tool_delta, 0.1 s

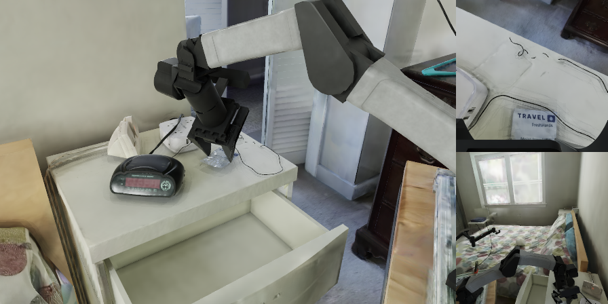R -21 398 706, 28 82 50, 88 0 -48, 52. Camera 617, 0 49 87, 100 0 0

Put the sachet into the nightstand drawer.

R526486432519501501494
